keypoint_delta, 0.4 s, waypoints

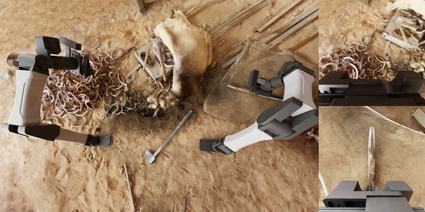R 501 769 188, -19 98 4, 31 2 95, 20. L -452 590 283, 21 88 43, 90 -1 -44, 50. Camera 794, -11 98 15, 99 11 0

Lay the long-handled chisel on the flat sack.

R505452501494499481506500519
